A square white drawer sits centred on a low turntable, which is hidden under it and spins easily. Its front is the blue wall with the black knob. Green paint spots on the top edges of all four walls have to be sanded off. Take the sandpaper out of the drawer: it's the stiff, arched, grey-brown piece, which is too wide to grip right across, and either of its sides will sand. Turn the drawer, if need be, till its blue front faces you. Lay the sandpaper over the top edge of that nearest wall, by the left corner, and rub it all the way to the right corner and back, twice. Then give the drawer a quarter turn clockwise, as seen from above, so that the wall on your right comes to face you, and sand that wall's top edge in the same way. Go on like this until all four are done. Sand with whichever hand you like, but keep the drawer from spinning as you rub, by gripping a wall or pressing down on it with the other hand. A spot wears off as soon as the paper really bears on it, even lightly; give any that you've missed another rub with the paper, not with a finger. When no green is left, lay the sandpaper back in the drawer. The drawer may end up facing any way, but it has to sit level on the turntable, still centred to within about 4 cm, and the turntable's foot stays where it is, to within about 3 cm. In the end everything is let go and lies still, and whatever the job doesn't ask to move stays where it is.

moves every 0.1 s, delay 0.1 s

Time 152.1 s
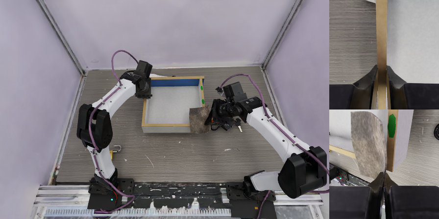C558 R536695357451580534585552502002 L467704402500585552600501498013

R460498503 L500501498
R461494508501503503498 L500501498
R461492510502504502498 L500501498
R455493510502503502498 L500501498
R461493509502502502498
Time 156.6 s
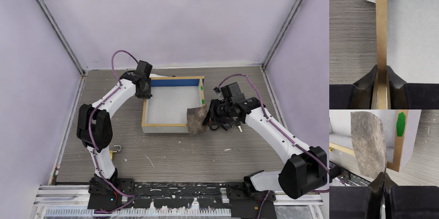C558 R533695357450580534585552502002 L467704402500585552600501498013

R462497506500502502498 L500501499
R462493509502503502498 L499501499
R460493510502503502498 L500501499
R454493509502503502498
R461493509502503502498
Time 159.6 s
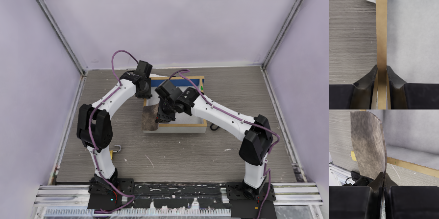C558 R483689359454583533587549500002 L467704402500585552600501498013

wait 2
R515500499 L501501502499506500490
R530499498 L502501506499511500490
R535499497 L502501507499514500490
R543494496 L504501510499518500490
R543488494502498503498 L504501514499519500490
R546491490502497503498 L503501516500520500490
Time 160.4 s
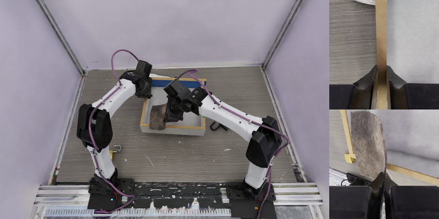C558 R493691360458584534588546495002 L469704402505585552599501489013

R535493491502496503498 L502501514500517500490
R534494492502496503498 L502501515500517500490
R534496492501495503498 L503501519499518501490
R541500490500495502498 L504501523499519501490
R534498491501495502498 L502501519499515500490
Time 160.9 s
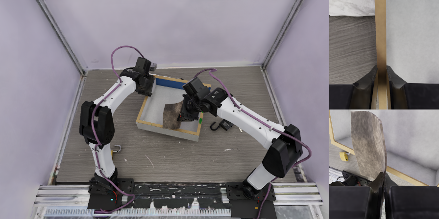C558 R509688359457583536588548494002 L471704407515585550596501470013

R534497488501495502498 L506502522499517500490
R536499486500494501498 L510502526499519500490
R532503485499494501498 L510502525499517500490
R522503487499495501498 L509502522500513499490
R508504486498494501498 L507503518499509499490
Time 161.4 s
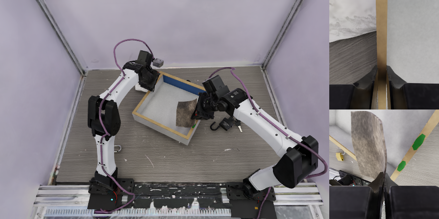C558 R523686360457581539587549494002 L476704414524586545587501451013

R500505485498493501498 L505502516500505499490
R499506486497494500498 L502502513
R500506487497495500498 L498503508500499499540
R500506487497495500498 L498502508500498499540
R500505489498496500498 L498502510501497498538
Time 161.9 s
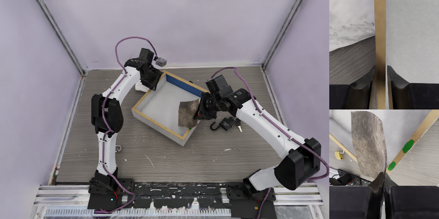C558 R524686359456582538587549495002 L478705414528588539582499442033

R500503492499497501498 L495497520505495498506
R499499495 L493491524508494498500
R499498498 L493488523508494498500
R499498501 L494487522508494498500
R499500502 L496490517507496499500
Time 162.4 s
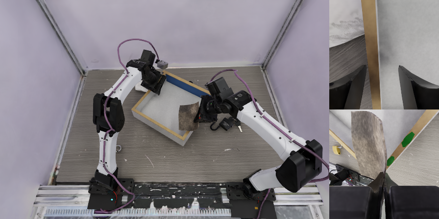C558 R525687357454582535587550497002 L479706414529588537581497442055

R499500502 L499480509504497500518
R499500502 L500470503502499501518
R499500502 L500468499500499501513
R499500502 L498467487498494501515
R499500502 L496472474494489501515
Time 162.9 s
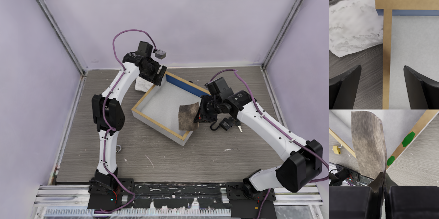C558 R525687356454582535587550498002 L479695422530583547584501445074

R500500502 L496484472492490502511
R500500502 L495484468494485501500
R500500502 L498485465497481500500
R500500502 L498486459498477499500
R500500502 L498483459500474499500
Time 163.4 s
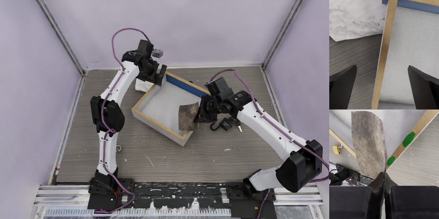C558 R524687356454582535587550498002 L477693415521587545592498460087

L498480465504472498500
L496483469504471498500
L495489468503470498500
L494491468503470498500
L493493467502469499500
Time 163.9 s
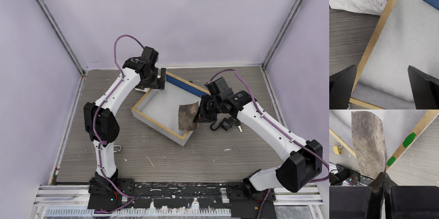C558 R524687357454581535587550498002 L478690403508586550599497490087

L493492466503469499500
L492493466502469500500
L489496462501469500500
L486498460500469501500
L484500458499469502500
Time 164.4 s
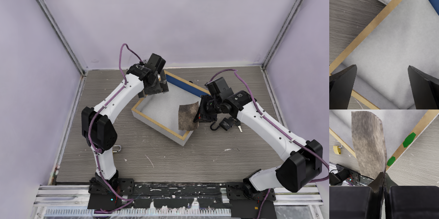C558 R524687357454581535587550498002 L479689395493585552597493524087

L483499458499469502500
L483500457499469502500
L482501456499469503500
L480501456499469503500
L480503456499469504500
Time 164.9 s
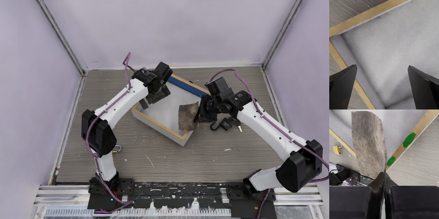C558 R524687357454581535587550498002 L480690384479586547583490555087

L478504456498469505500
L478512459497473507500
L478518464495477508500
L478523469494482510500
L480522477494488510500
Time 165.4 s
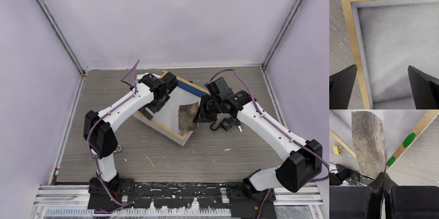C558 R524687357454582535587550498002 L479693375468587538561489579087

L482522481494494511500
L483522484493498511500
L484520485493500511500
L486517487494501510500
L487516488494501510500
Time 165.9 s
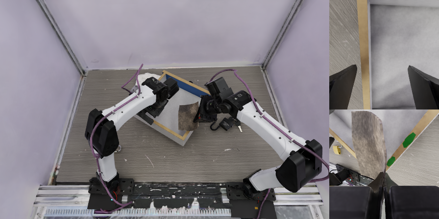C558 R524687357454582535587550498002 L477699372462587532554493584087

L487516488494502510500
L487516488494502510500
L486513487494502510500
L486510487495502509500
L486508487495502509500
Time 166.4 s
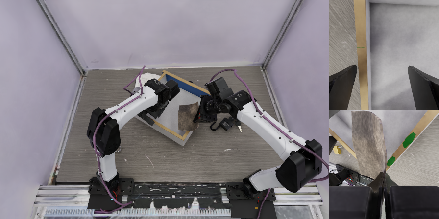C558 R524687357454582535587550498002 L477702373461587530554494584087

L486507487495502509500
L486506487495502509500
L486506487495502509500
L487505488495502508500
L489503490496501507500
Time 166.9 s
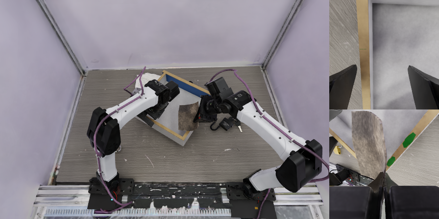C558 R524687357454582535587550498002 L476703371459587529554497584087

L493500494498501505500
L495500497499501503500
L498500499
hold
hold
